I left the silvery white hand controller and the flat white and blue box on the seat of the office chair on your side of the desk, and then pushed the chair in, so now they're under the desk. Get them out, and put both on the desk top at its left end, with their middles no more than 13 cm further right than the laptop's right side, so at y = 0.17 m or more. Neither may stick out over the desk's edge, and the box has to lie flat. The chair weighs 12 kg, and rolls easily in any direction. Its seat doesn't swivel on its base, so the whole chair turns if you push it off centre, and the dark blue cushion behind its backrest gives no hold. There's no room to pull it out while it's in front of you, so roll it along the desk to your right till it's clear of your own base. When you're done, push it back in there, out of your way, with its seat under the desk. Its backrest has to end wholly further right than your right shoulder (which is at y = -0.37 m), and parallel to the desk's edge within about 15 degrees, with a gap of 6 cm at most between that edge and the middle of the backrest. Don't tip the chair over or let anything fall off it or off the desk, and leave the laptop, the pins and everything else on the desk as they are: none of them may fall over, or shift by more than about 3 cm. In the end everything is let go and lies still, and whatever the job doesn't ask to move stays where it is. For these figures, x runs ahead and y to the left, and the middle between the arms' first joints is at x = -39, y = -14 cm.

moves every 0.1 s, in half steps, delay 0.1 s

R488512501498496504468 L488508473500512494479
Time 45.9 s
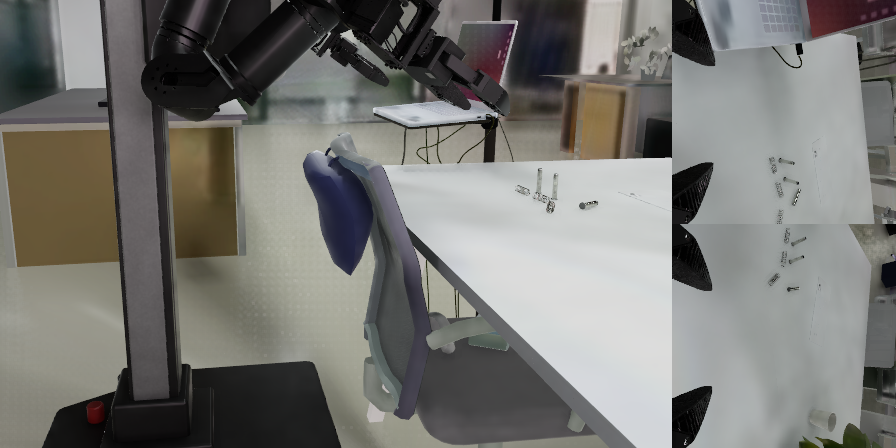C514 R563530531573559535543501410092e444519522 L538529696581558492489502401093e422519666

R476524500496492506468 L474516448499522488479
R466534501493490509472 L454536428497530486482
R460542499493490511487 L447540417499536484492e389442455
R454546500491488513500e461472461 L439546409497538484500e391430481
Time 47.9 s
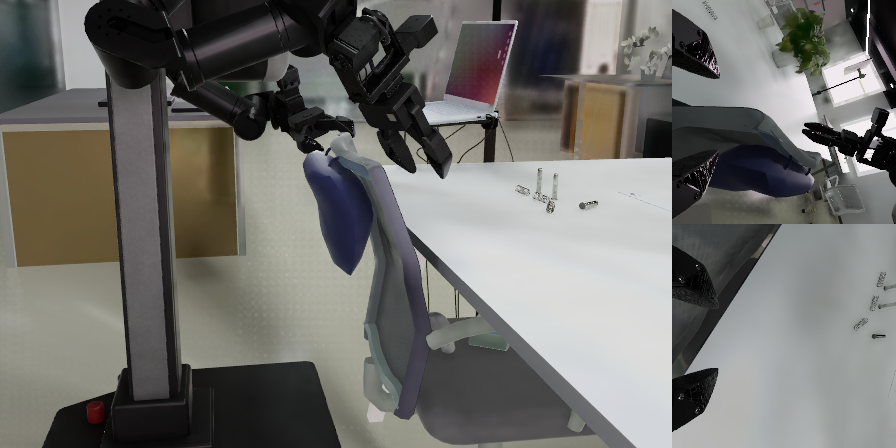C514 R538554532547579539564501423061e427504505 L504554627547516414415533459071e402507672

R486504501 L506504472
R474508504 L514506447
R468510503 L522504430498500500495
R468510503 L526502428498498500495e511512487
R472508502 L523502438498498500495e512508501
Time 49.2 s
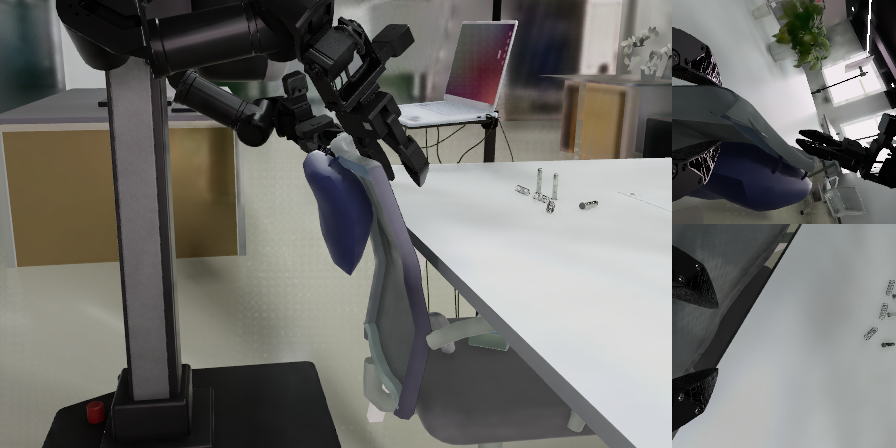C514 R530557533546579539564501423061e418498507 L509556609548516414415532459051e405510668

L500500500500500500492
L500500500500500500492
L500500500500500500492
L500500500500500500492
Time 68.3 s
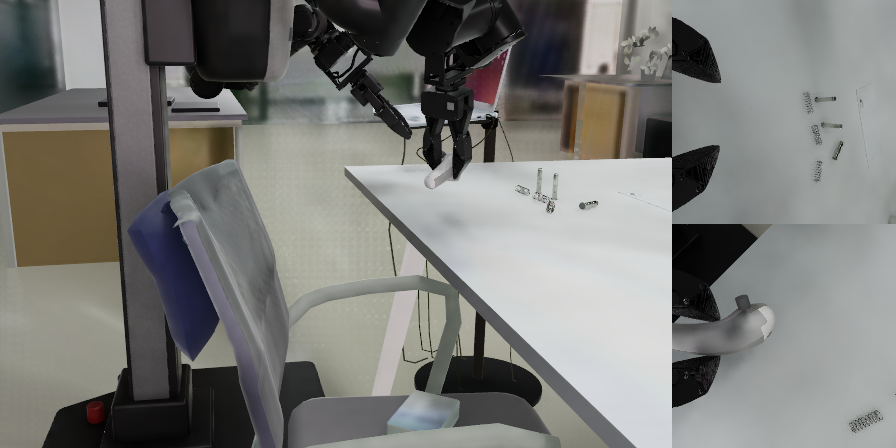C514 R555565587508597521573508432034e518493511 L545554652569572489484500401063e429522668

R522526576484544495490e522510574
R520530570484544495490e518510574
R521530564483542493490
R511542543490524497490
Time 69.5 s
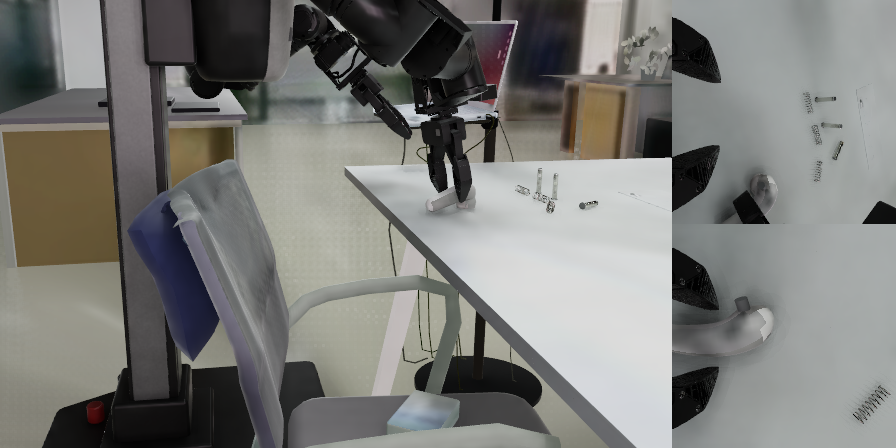C514 R561581606518598501540494409060e522497533 L545554652569572489484500401063e429522668

hold
hold
R494468500
R488436499
R482424495504508500531
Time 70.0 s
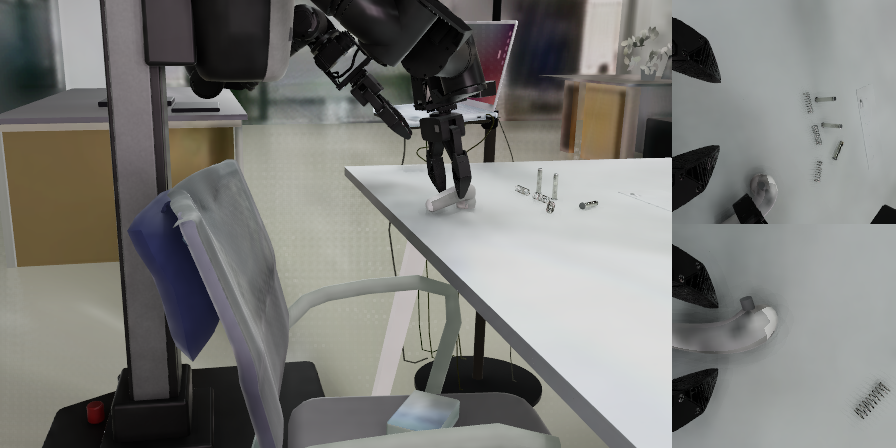C514 R560577606518598500540493409062e522497531 L545554652569572489484500401063e429522668

R479428486508514501531
R470462473513528507524e489492433
R469490467517542511510e478496424 Le501496516
R468506453515546511500 Le501496518
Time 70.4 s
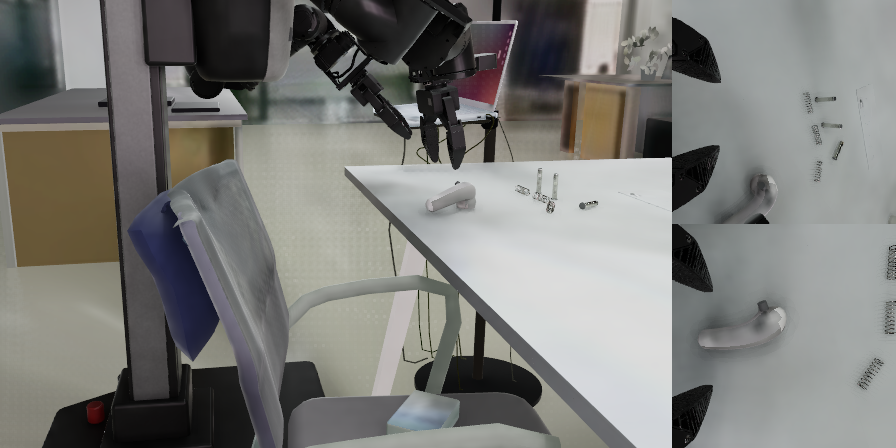C514 R556566601515599505520502402093e519497519 L545554651569572488484499401063e429522668

R461508459519546512500 L501500508
R459510459519546512500 L502506474496492500500
R461512457519546512500e450498426 L504514446492484501500
R450514444515546511500e444490421 L505522412488478503500
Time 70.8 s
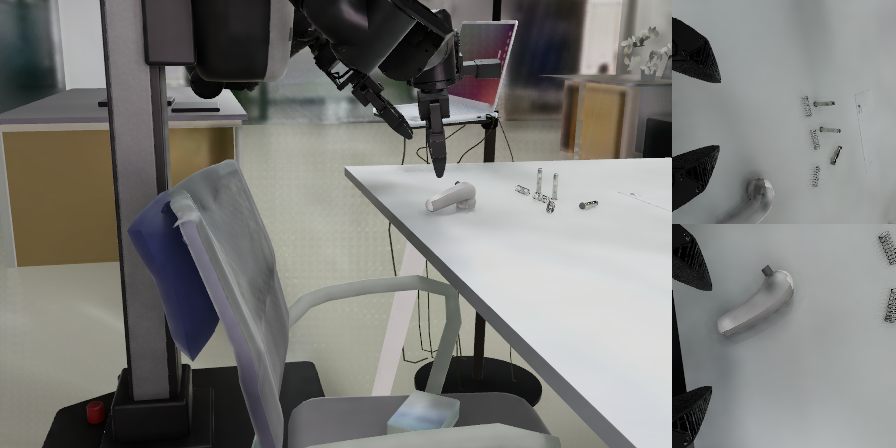C514 R550567593511598515485516403093e509499504 L546555650570571492490499400063e429522663

R440518425509546513500 L506526402486474505500
R423524415505546512500 L508530380482472505500e498500428
R419526407503548512500 L508534378482468505500e502500476
R413528407503548514500 L503542386485466507500
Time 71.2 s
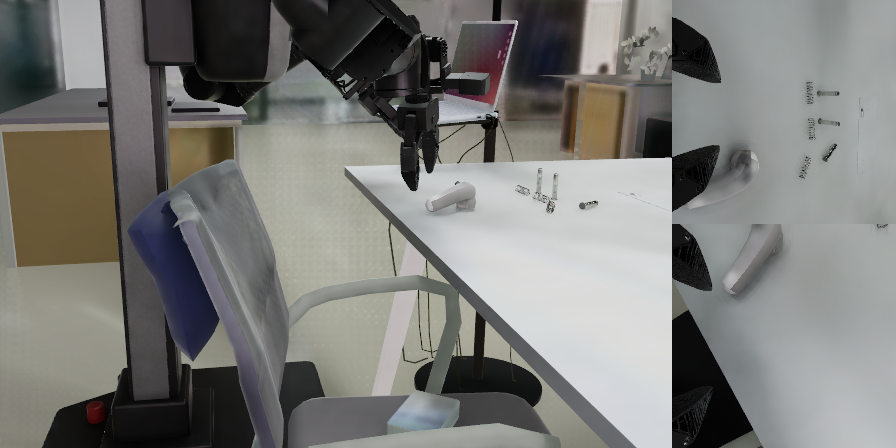C514 R540571579509598516455518413093e497496491 L549558633570571500509491401063e430523647

R416528405503550514500 L499542386485470507500
R416528405503550512500 L500532398486476505500
R416526403503548512500 L497530411487478507500e540508505
R418530403503548514500 L497526434491482507500e541508509
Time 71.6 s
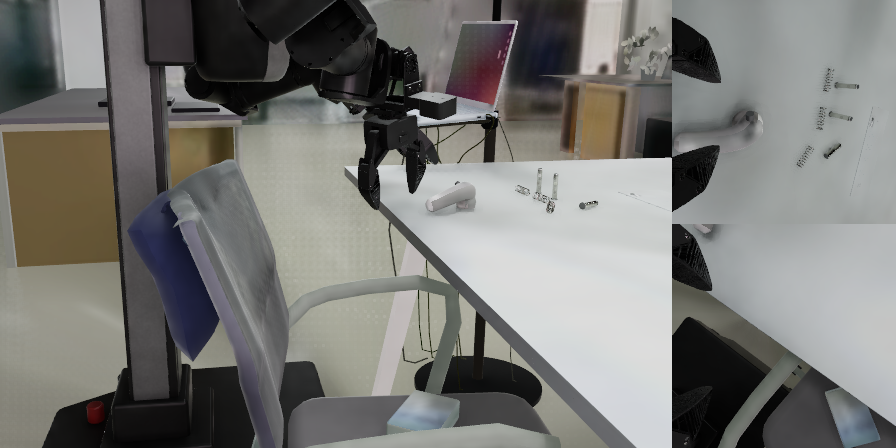C514 R525576560508598516425516436093e483487478 L552564613568572508531482407063e433524645

R424532403501548514500 L494526447494488505500
R437542407501548514500 L490520473496492506500
R449550410501548512500 L487514491497496508500e524504528
R472570403502550506500 L490510503500498506500e527506542
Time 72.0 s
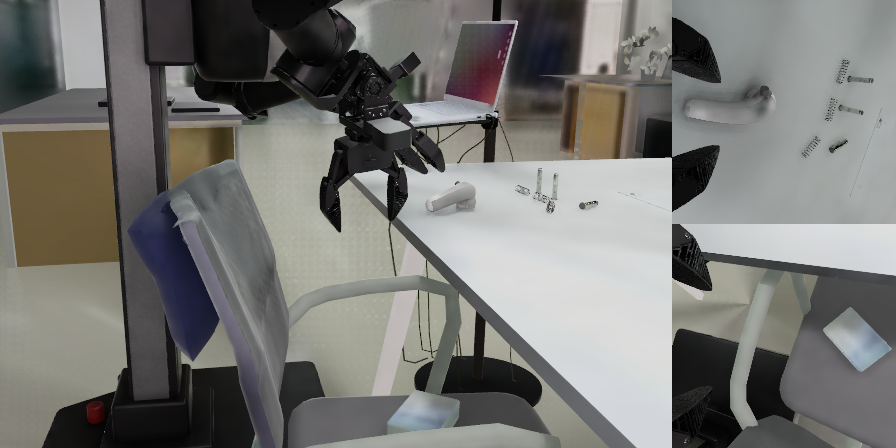C514 R511584540504598517405509471093e475474470 L552566604567574510538478410063e439524645

R482586400502552502500 L493512509
R498600402502550502500e444524501 L488514505500498506500
R510606406504548502500e414562515 L487514507499498508500e519502532
R514612409504550502500 L490512505e527502540
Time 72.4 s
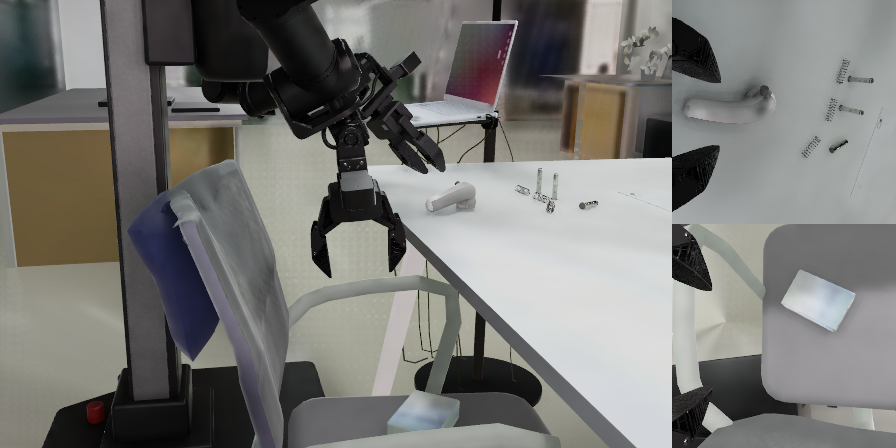C514 R511600525509598519400509501093e470474469 L552567604566574510538478410063e442525649

R516612409502550502500 L500504506
R521610417502550500500e437594557 L496502500
R527608420504550500500e450598570 L496504500
R541590435504536500500 L498502502e522500530
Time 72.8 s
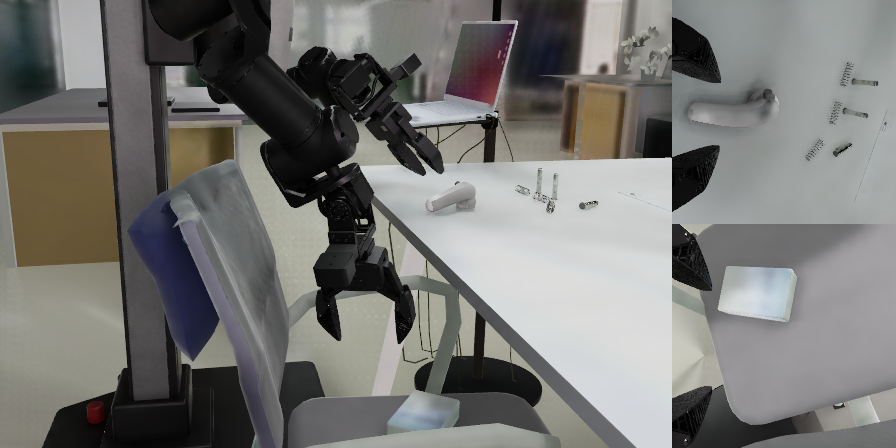C514 R514626507514597518408506539093e457492479 L551567604565575511538479410063e445525653

R560572449500520498500 Le525500534
R569548472498508498500e532562555
R553538484e528554554
R535518495
